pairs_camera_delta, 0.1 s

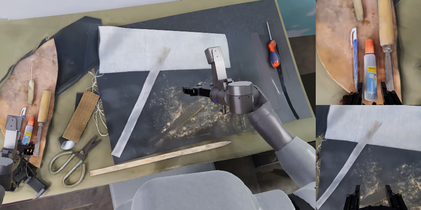R 120 -57 1178, -44 -14 89, 89 -16 42, 49. L -476 139 1233, -7 -23 97, 98 14 10, 35. Camera 1301, 0 -22 -97

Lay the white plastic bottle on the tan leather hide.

R: position x=+0 y=+0 z=+0 grip=+1 | L: position x=+4 y=-2 z=-53 rotation rx=+0.0 ry=-0.3 rz=+0.3 grip=+1
